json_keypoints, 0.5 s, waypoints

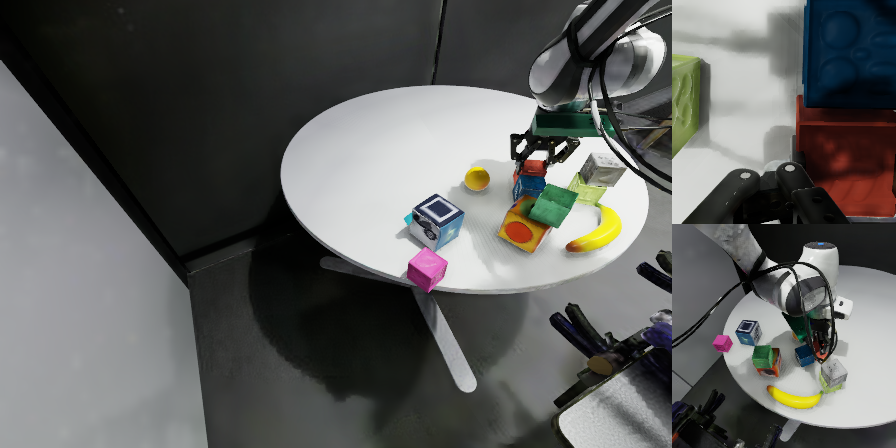R 586 -149 45, -3 0 -100, 66 76 -1, 48. Camera 217 516 524, 66 -24 -71, -42 -90 -8
{"arm": {"points": [589.4, -149.1, 165.4, 563.8, -174.4, 46.0, 608.6, -122.8, 45.0]}}

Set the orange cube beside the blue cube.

{"arm": {"points": [590.6, -147.9, 158.6, 581.1, -158.8, 38.6, 599.9, -137.2, 38.6]}}
